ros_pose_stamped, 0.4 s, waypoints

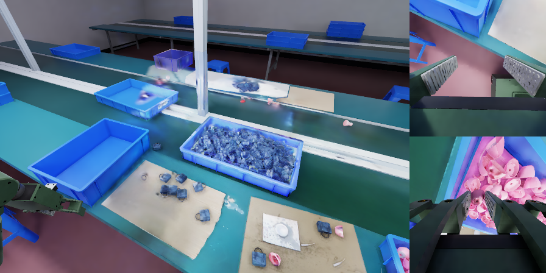R 303 -668 104, -3 21 -98, -99 -15 0, 29. L 454 441 104, 33 2 -94, 1 -100 -1, 85. Base. Camera 109 2 679, 79 1 -61, 1 -100 0
right_pose: {position: {x: 0.3027, y: -0.6678, z: 0.1041}, orientation: {x: -0.754, y: 0.648, z: 0.079, w: 0.069}}
right_gripper: {position: 0.0285}
left_pose: {position: {x: 0.4537, y: 0.4411, z: 0.1042}, orientation: {x: -0.986, y: -0.003, z: -0.169, w: 0.008}}
left_gripper: {position: 0.0852}
base: {forward: 0.0000, left: 0.0000, turn_left: 0.000}

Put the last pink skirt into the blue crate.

right_pose: {position: {x: 0.3016, y: -0.6672, z: 0.0855}, orientation: {x: -0.754, y: 0.649, z: 0.081, w: 0.068}}
right_gripper: {position: 0.0242}
left_pose: {position: {x: 0.4537, y: 0.4411, z: 0.1044}, orientation: {x: -0.986, y: -0.003, z: -0.169, w: 0.008}}
